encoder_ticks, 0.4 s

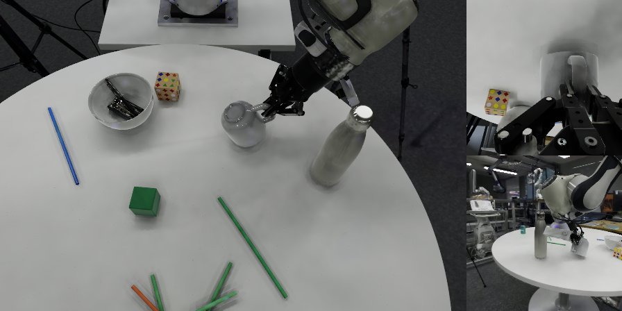R joints 38 23 -4 -121 -36 121 139, 473 181 98, 8 -59 -80, 98 19 -3, 16. Camera 904 100 688, -47 1 -88, 0 100 1
2482,2307,2002,667,1635,3428,3629,16

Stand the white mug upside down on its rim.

2551,2424,1998,775,1593,3302,3703,0
